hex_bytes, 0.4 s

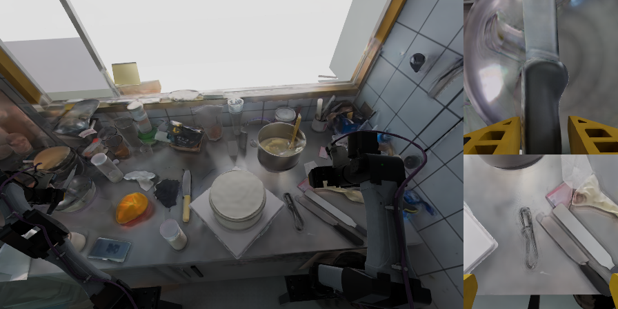R 309 566 364, -4 88 47, 100 1 5, 93. L -801 755 414, -4 91 40, 100 2 7, 30. Camera 880, -3 76 65, 100 3 0

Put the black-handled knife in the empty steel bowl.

80080080080080080000080380680A80F7FE803FFF
